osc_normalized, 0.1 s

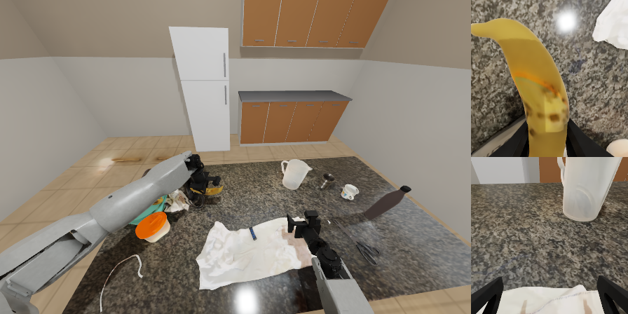R 449 -259 119, 93 -1 -37, -1 -100 1, 90. L 584 204 156, -1 -14 -99, -97 23 -3, 31. Base. Camera 154 59 743, 77 -3 -64, -3 -100 1

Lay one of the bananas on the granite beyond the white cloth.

[0.000, 0.000, 0.000, 0.000, 0.000, 0.000, -0.99, 0.016, -0.092, -0.046, 0.003, 0.000, -0.005, 0.38, 0.000, 0.000, 0.000]
